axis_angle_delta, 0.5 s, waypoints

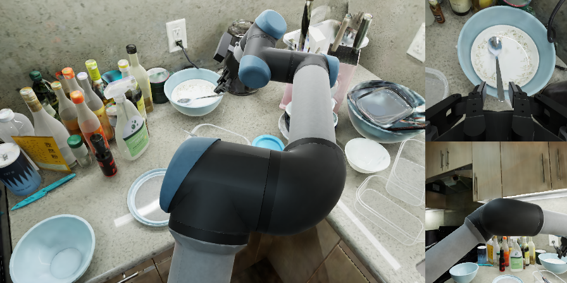R 847 -325 153, 41 29 -86, 77 -62 16, 33. Camera 143 2 766, 60 -26 -76, -39 -92 0

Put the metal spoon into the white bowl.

position: 3.3 1.7 -6.4; rotation: -0.36 0.92 0.14 5.6; gripper: 3.3
